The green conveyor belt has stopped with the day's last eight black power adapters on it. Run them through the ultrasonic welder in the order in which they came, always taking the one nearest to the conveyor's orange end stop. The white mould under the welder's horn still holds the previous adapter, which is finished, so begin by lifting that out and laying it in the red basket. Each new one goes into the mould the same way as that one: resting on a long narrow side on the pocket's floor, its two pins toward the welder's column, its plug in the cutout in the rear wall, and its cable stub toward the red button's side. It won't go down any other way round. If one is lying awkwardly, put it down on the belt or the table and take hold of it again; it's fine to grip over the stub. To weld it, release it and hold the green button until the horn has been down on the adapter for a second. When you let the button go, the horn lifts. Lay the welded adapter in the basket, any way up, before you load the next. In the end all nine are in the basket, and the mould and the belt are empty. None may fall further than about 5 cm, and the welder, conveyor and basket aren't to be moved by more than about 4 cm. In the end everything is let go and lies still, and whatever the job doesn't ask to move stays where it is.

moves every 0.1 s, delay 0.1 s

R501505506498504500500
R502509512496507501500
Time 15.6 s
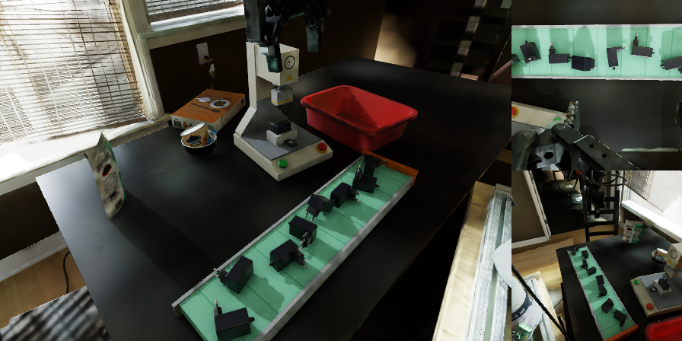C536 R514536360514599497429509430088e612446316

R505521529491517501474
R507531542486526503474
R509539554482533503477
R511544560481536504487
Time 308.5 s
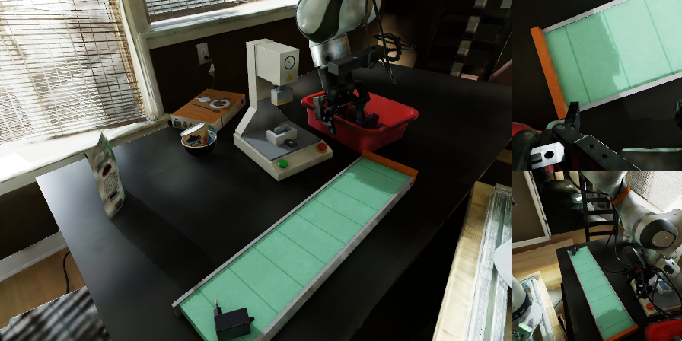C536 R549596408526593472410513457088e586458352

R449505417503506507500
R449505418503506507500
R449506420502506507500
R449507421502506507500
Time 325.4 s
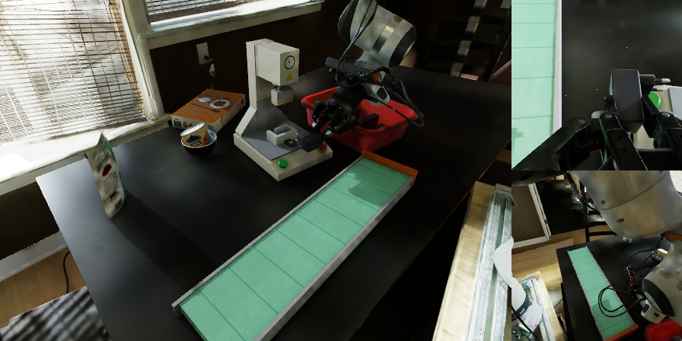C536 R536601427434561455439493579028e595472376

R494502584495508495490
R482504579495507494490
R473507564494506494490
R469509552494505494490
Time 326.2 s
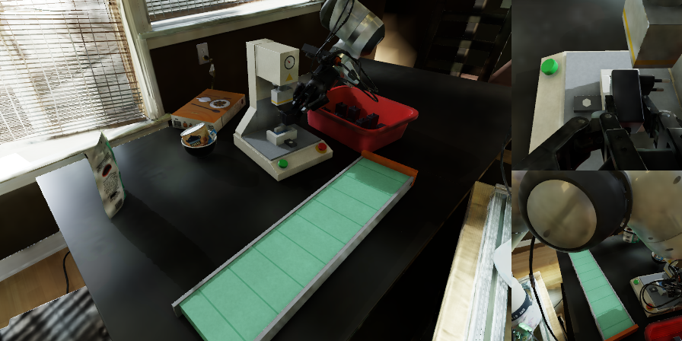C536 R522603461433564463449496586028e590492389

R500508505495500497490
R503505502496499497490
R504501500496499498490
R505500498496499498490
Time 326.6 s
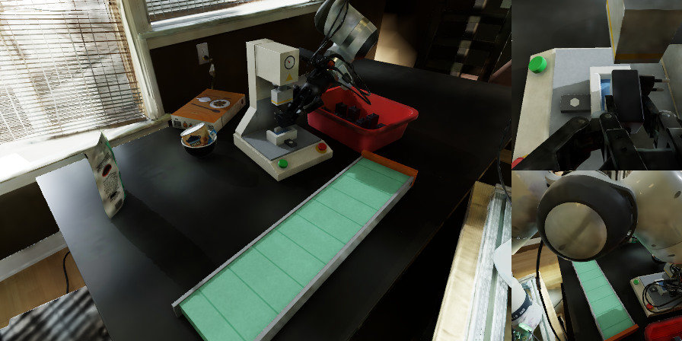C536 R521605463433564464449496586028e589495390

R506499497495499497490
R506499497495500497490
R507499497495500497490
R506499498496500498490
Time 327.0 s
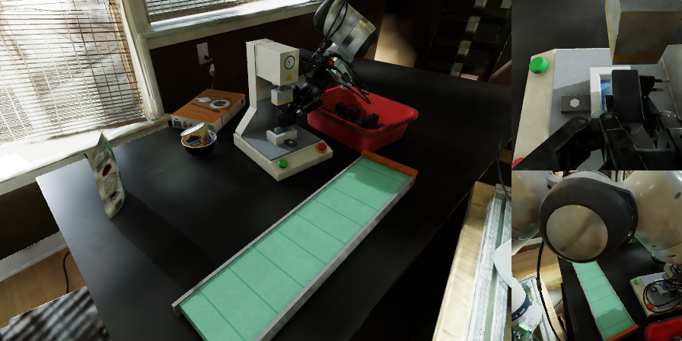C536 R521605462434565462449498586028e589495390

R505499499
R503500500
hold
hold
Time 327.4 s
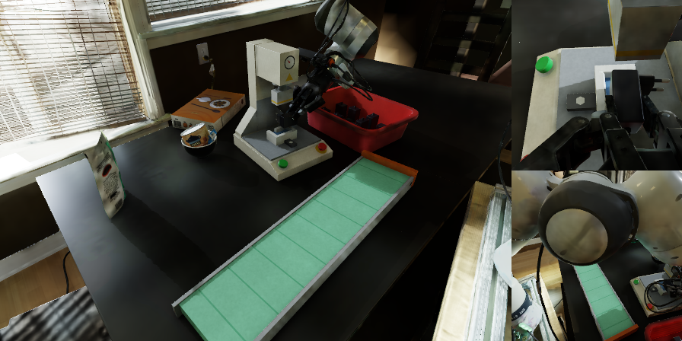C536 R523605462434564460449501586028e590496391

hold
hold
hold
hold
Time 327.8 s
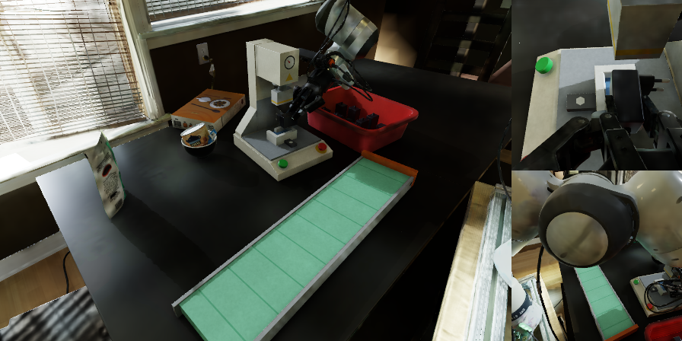C536 R522605462434564460449501586028e590496391

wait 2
R499500499
R497501498501499500490
R491502494501498500490
R486503491501497500490
R485504490501496500490
R487505491501497499490
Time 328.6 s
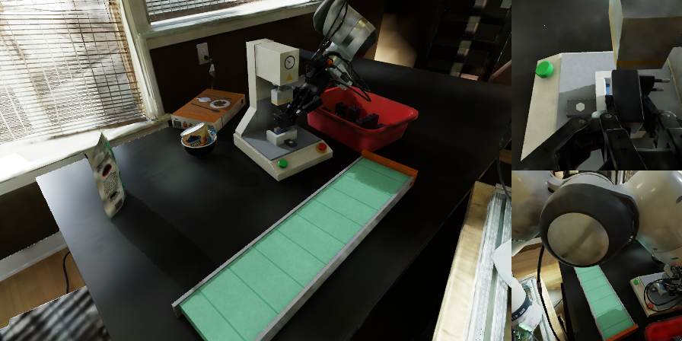C536 R519605460435563459447501585028e590496391

R491505495
R496505498
R498504500
R499504502
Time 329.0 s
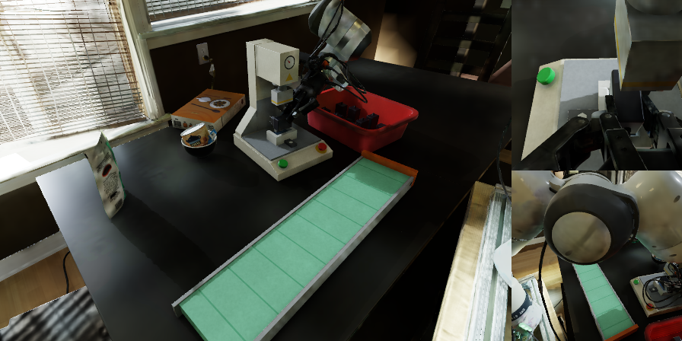C536 R517605458436563457445501584028e589496391

R499503502
R499503502
R499505502
R499506502
R499509502
R499511502
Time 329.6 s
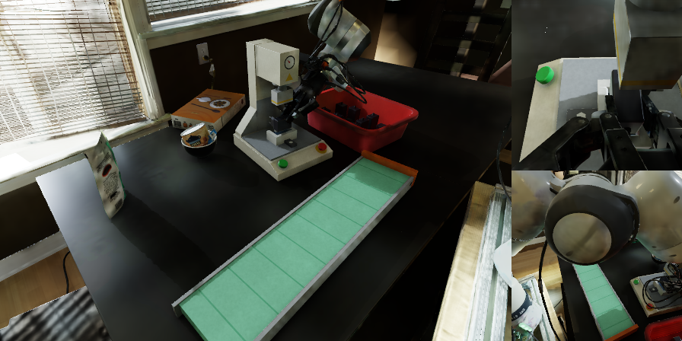C536 R517606459436564458446501584028e588497391

R498513502
R497514502
R496513502
R497512502
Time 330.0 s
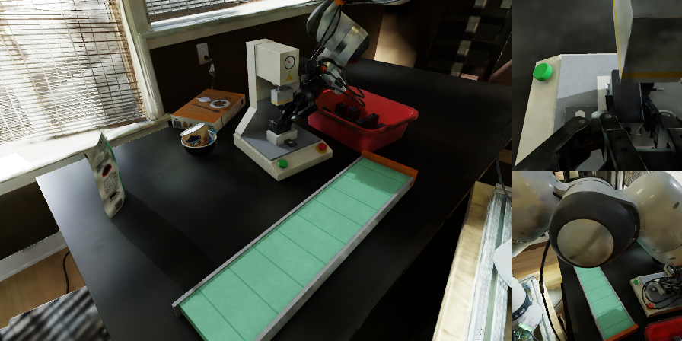C536 R516610458436564458446501584028e588499391

R498508502
R498505502
R498505502
R498505502
R498505502
R498505502
R498505502
R498505502
R499502501501500500520
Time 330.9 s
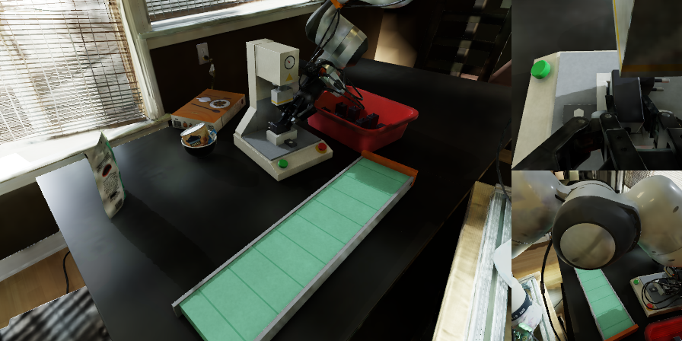C536 R516610459436564458446501584028e587500392

R500500500500500500520
R500500500500500500520
R500499500500500500512
R504495502
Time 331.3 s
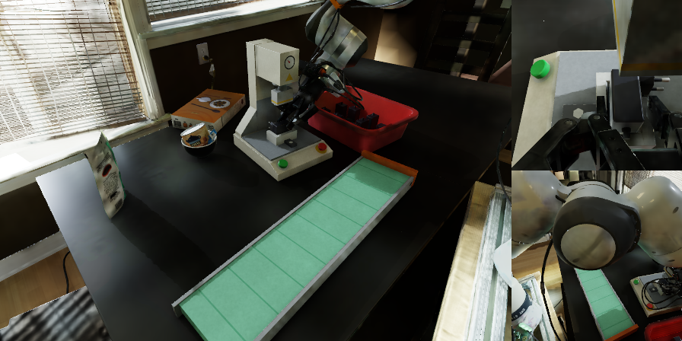C536 R516611459436564457446501584048e587500392

R507491504
R517483508
R527475510
R542472496500499500500
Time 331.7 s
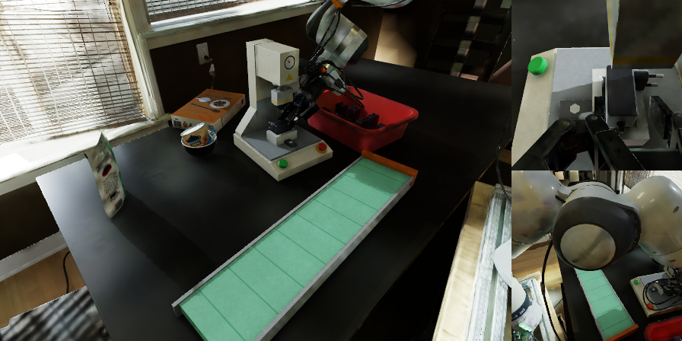C536 R520609462437566459446500584047e589498391

R554470482499499499500
R562472458500499498460
R565473438501499498460
R556474419502499497460
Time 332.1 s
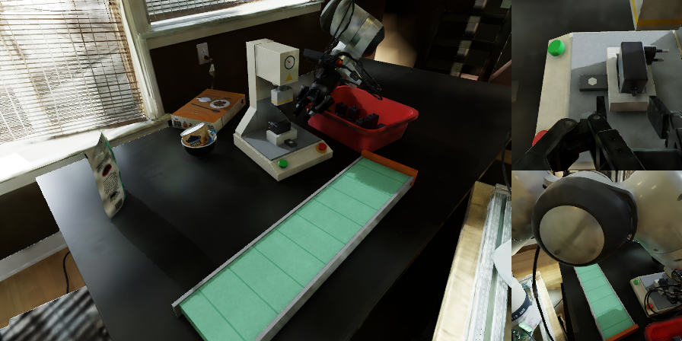C536 R536605457439568459446502584030e593488387

R547475408504499495466
R520484401507499492475
R499493397509499490484
R472513411510498487493
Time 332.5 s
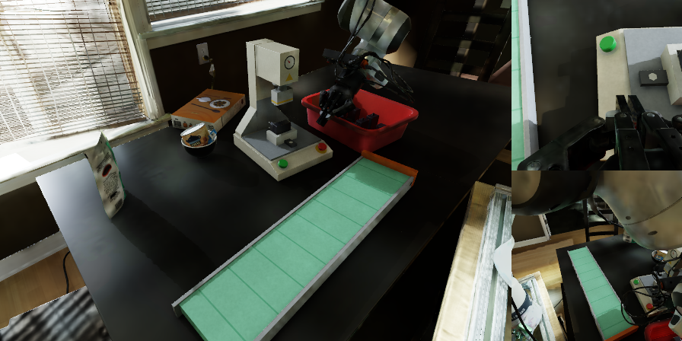C536 R541604436445575463446502584000e592474376

R453529428511499487500
R444533454510500488500
R443533473508502490500
R454526490505503493500
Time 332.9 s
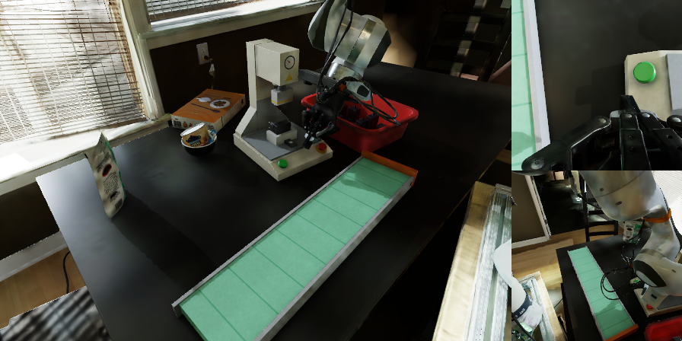C536 R523614421457585470443500582000e583471369

R463523500503504496500
R477521508501504499500
R487521510500503500500
R493521510499503501500
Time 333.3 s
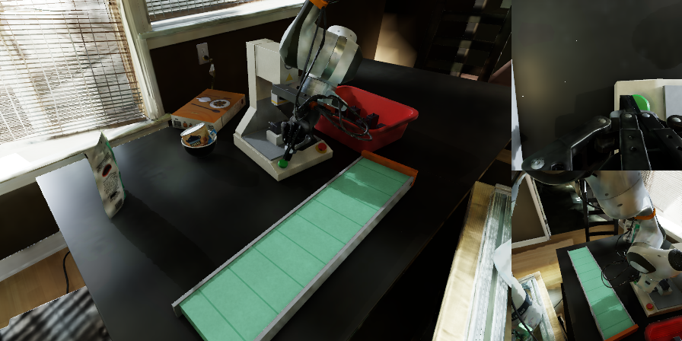C536 R515620422460587473443499582000e577475370

R495522509499503501500
R495518507499503501500
R496516506499503501500
R497513505499503502500
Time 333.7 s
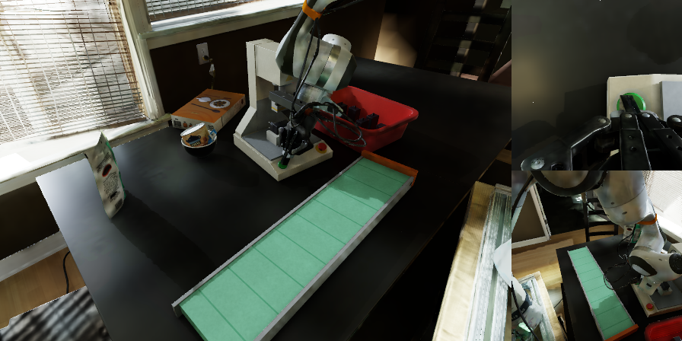C536 R514623423460587472443500582000e575478372

R497512505499503501500
R497512505499503501500
R497512505499503501500
R497512505499503501500
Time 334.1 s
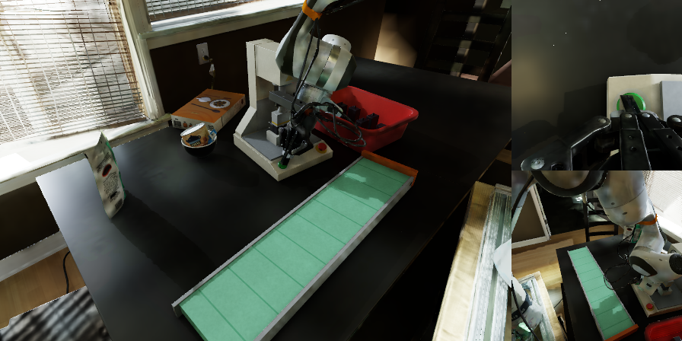C536 R514623423460587472443500582000e575478372

R497512505499503501500
R497512505499503501500
R497512505499503501500
R497512505499503501500
R497512505499503501500
R497512505499503501500
R497512505499503501500
R497512505499503501500
R497512505499503501500
R497512505499503501500
R497512505499503501500
R497512505499503501500
R497512505499503501500
R497512505499503501500
R497512505499503501500
R497512505499503501500
R497512505499503501500
R497512505499503501500
R497512505499503501500
R497512505499503501500
R498508503499503501500
R499504502499503501500
R502491498499503501500
R505479494499503502500
R516463490499503502500
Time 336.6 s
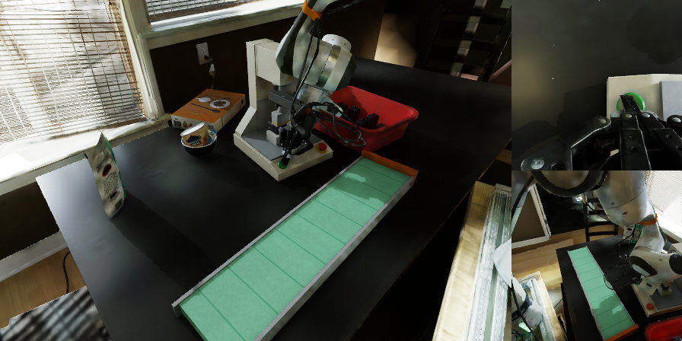C536 R514623424460587473443500582000e576477371

R528447485499503502500
R553442485497502503540
R574442484495502505540
R588449495493501507540
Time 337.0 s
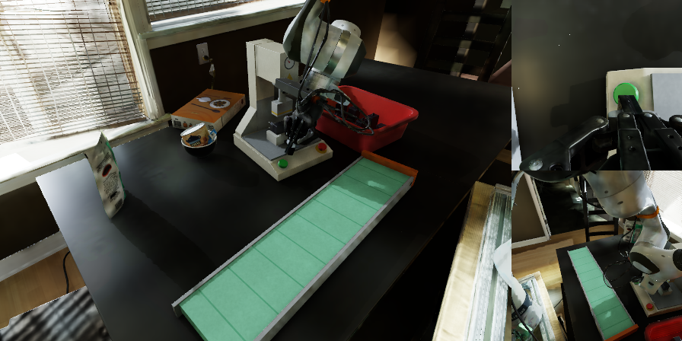C536 R525610426457586473446499584016e584469368

R592457505492499510540
R568467525491499513540
R540474541490498515533
R500485553491498515524
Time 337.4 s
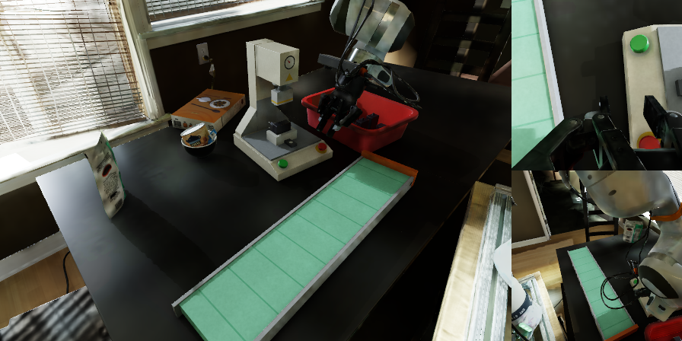C536 R546599435447578468448500585051e593468371

R472497560491497514516
R452510560492496512507
R441516558492497511500
R441519550492499510500
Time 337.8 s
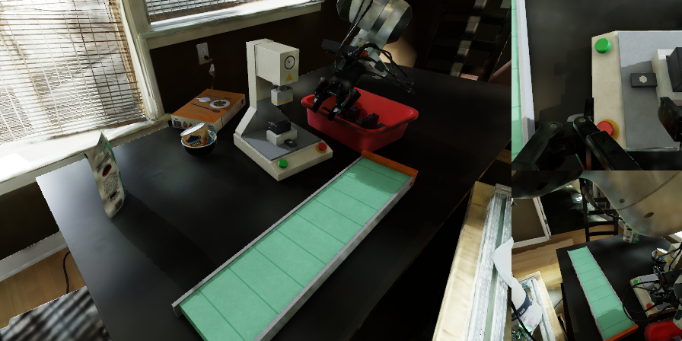C536 R538599451442572463445499583063e593478380

R446517543493500509500
R457516528494501508500
R465513517495502507500
R472511505495502505500
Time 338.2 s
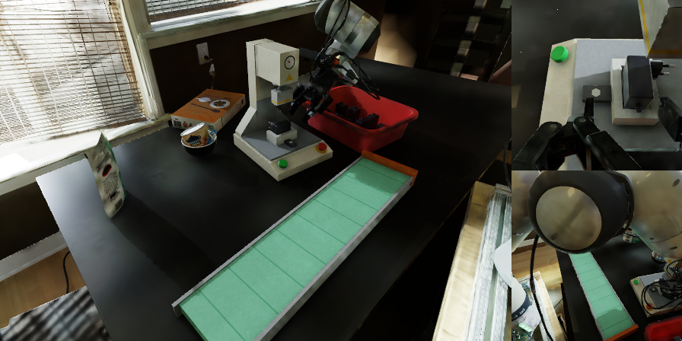C536 R523608460439568459444499583063e589494390

R477509498496502504500
R482505496496502504500
R486502496497502503500
R490499498498503503500
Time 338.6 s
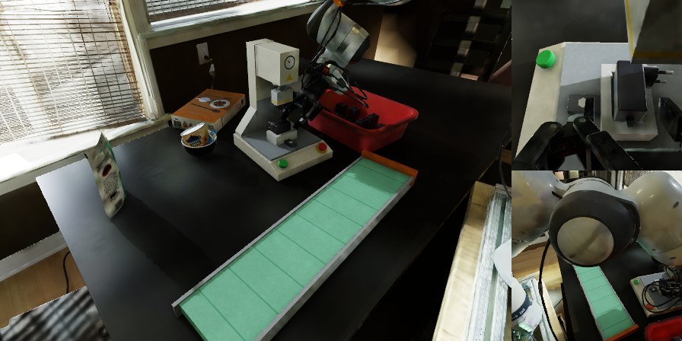C536 R519611459438566458443500582063e587499391

R493496500498503503500
R494495501499503502500
R495495501499503502500
R495495501499503502500
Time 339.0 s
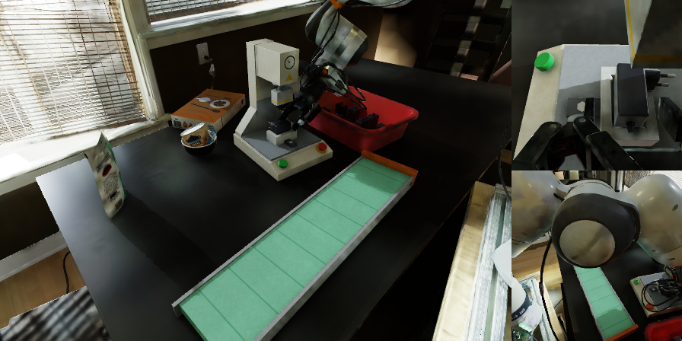C536 R518611458438566457443500582063e587499391

R496495501499503502500
R497496501499502502460
R498498500499501501460
R500498499499501500460
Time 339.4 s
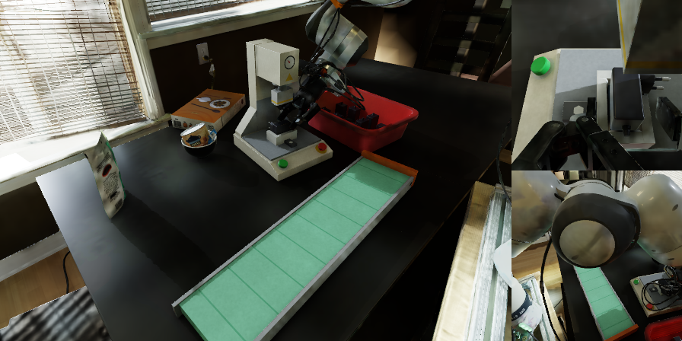C536 R517610459436565458445500584045e587499391

R500499499499501500460
R500499499500500500460
R501499499500500500468
R501499499500500500472
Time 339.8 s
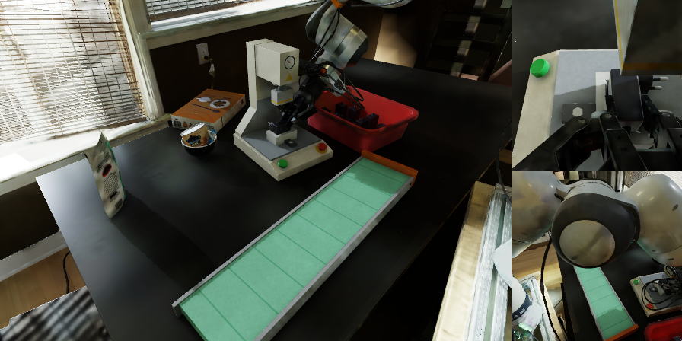C536 R517610459436565458445500584028e587499391

R501499499500500500472
R501499499500500500472
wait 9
R501497499
R500495499
R500488500
R500483500
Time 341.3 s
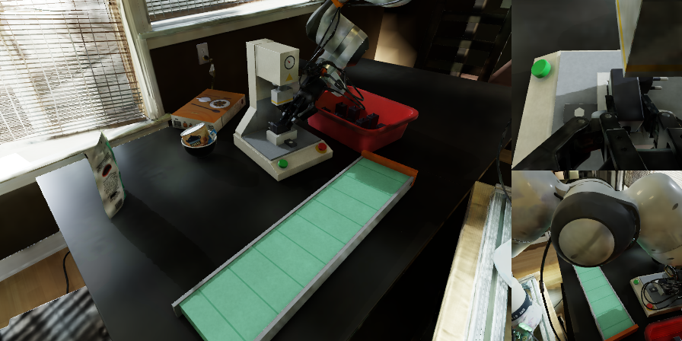C536 R517610458436565458445500584028e587498391

R507477498
R514474494
R538472485501498500490
R561470477501496500490
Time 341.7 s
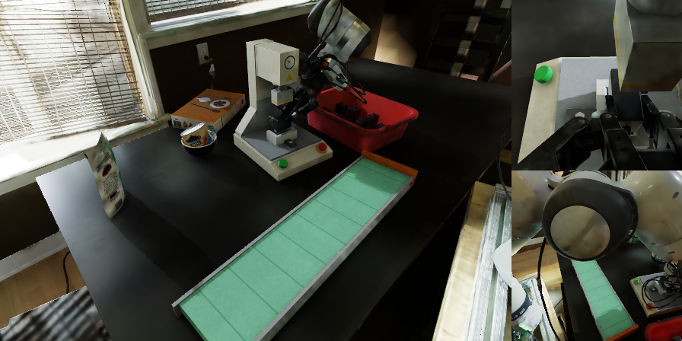C536 R519604458435565460447499585028e590492389

R582467476504492500490
R593464477505489500490
R593461492509483500490
R588460506512478500490
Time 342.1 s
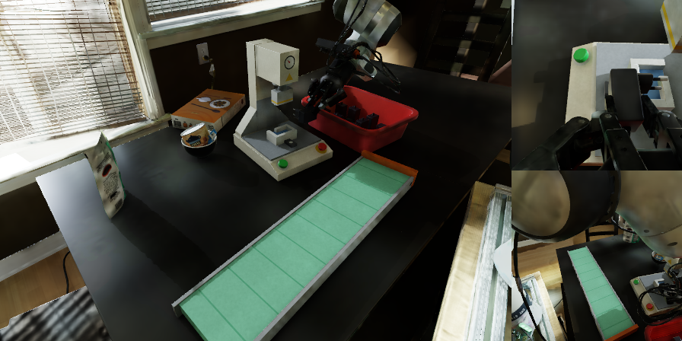C536 R544595455438567458441496581028e597483385

R578464524515472499490
R570469538517468499490
R566477544518463499490
R567484545518460498490
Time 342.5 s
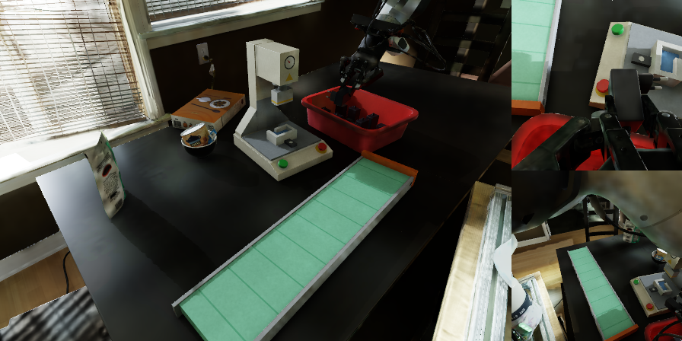C536 R567582462449574456422483561028e604479385

R568496538517457498490
R568506531515455497490
R559518521513454497490
R550526514512453497490
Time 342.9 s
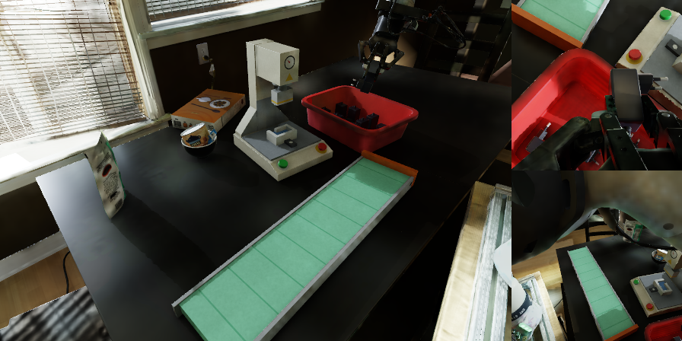C536 R586580470469583454405476521028e606484388

R531539505509452496490
R516549500508451496490
R496559496507454495490
R484565491505458495490
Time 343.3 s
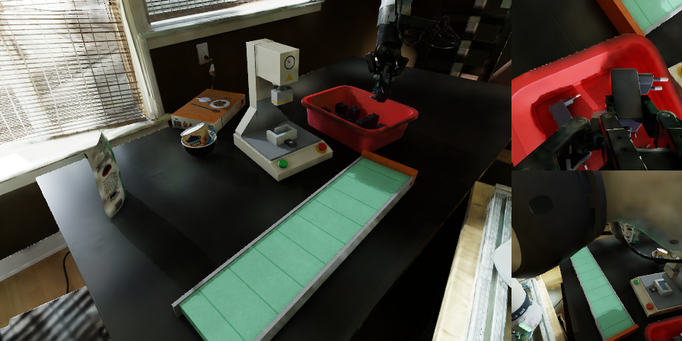C536 R592594469494588453407479471028e602488390

R483560490503467496490
R488553492502475497490
R498542497501483498490
R507533501501489498490
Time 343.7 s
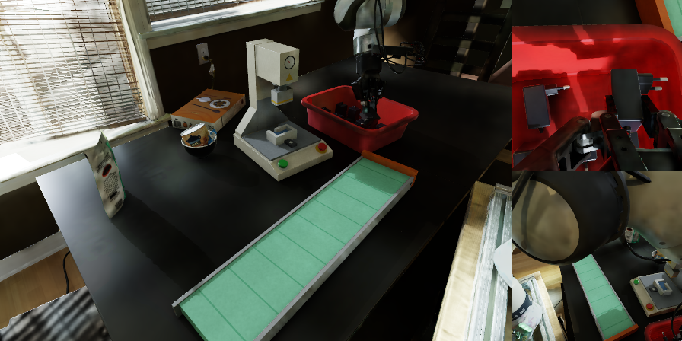C536 R585610464506589455415481451028e596491390

R510529504501493498490
R510527505501495498490
R509528505501495498490
R508529504501495498490
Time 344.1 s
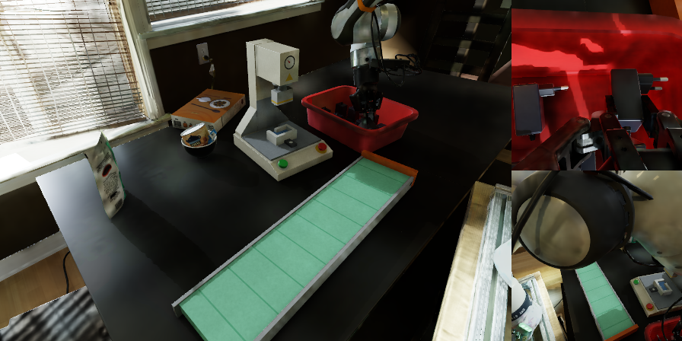C536 R586617463507589455415481450028e595494391

R507526504501495499490
R507524504501495499490
R506518505501495499490
R505514506501496499490
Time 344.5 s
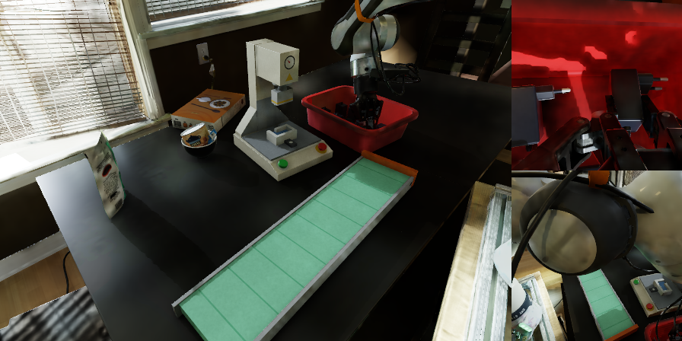C536 R587622462507589455416482450028e595496392

R504509507501496499490
R504507507501496499490
R504506507501496499490
R504505507501496499490
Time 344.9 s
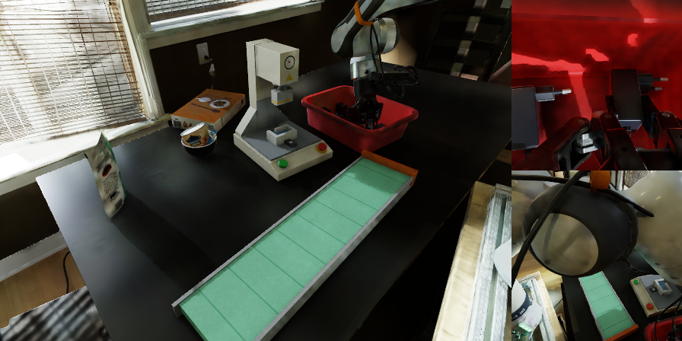C536 R587623462508589456416482449028e595496393

R504505507501496499490
R504505507501496499490
R504505506500496499490
R503504505500497499490
R501503505
R500502504
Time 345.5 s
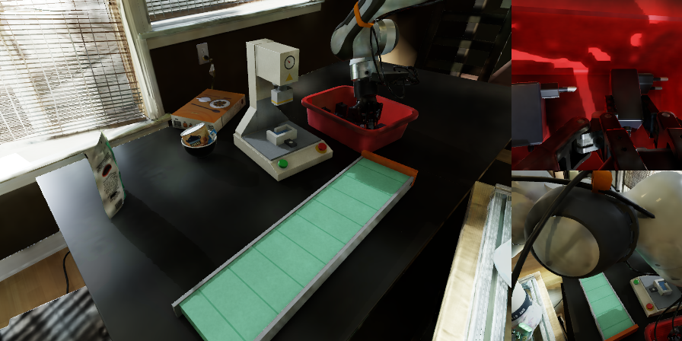C536 R588624463509589456417483446028e595497393

R500502503
R500502501
hold
hold
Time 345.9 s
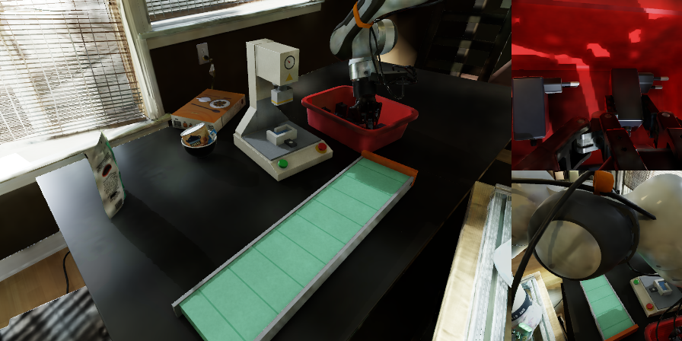C536 R588624464510589456418483446028e595498393

hold
hold
hold
hold
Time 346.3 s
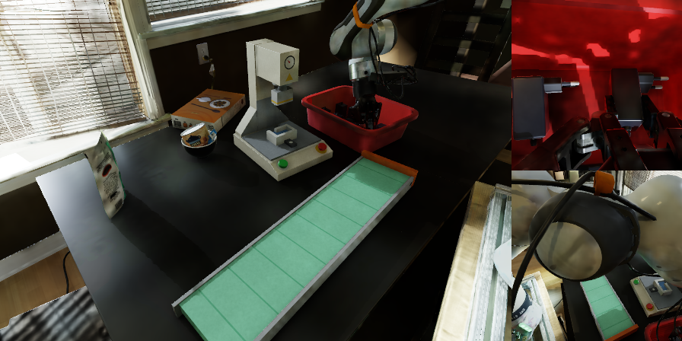C536 R588624464510589456418483446028e595498393

R500501500500500500514
R500500501501500500513
R500500500501500500513
R500499501501500500506
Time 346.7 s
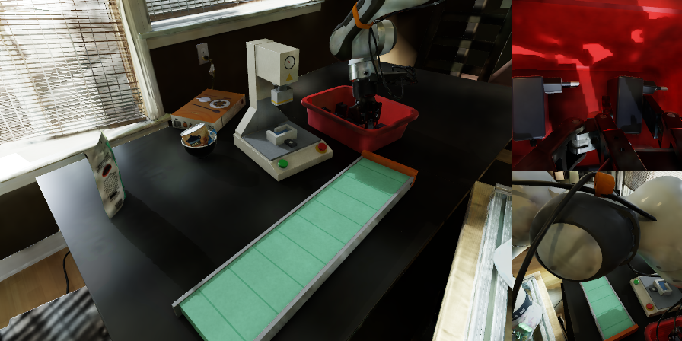C536 R588625463510589456418483446041e595499393

R499491504
R498484507
R497468513
R496454517
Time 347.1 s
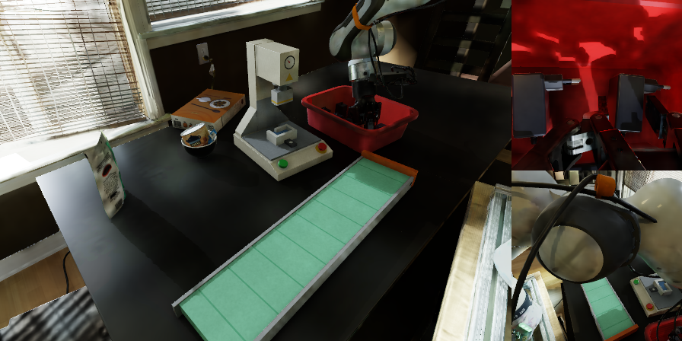C536 R587624465510590457418483446041e595499393

R497435514499501501540
R499422510499501501540
R501419503499501500540
R502420497499501500535
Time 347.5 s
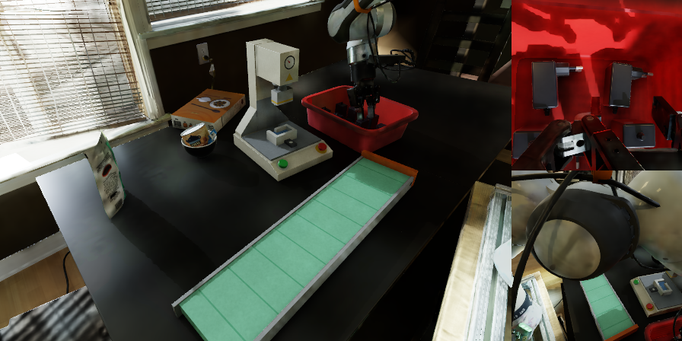C536 R586605471510590457418483446065e595495392

R502436493499501500527
R502452491499501500518
R503471491499501500509
R503483491
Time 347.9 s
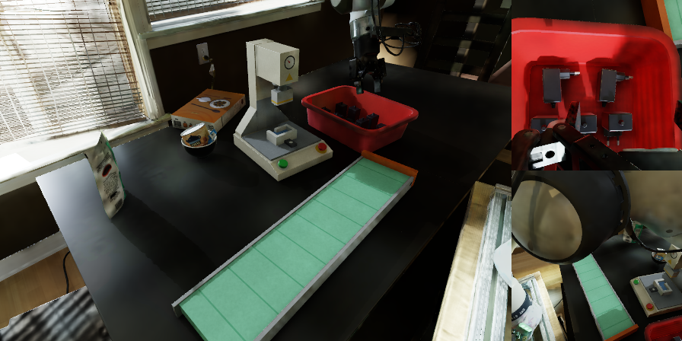C536 R586593471510590457418483446088e596490390

R503489491
R503490491
R503490491
R502490492
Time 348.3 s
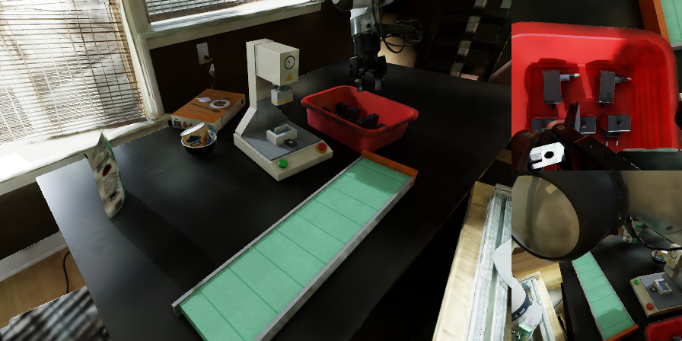C536 R586592470510589456418482446088e596489389

R501491493
R500493495
R500496496
R500499498
